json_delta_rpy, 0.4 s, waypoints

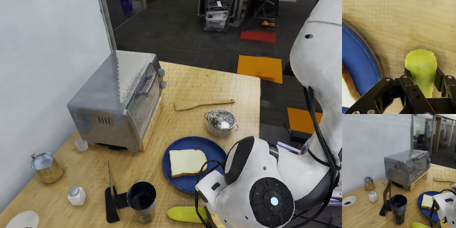R 335 292 25, 21 -24 -95, -15 95 -28, 37. Camera 365 550 653, 22 -70 -68, -95 -30 0

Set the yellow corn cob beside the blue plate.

{"arm": {"position": {"x": 0.5, "y": 0.6, "z": -0.8}, "rotation": {"roll": -0.2, "pitch": 0.1, "yaw": -0.1}, "grip": 0.07}}
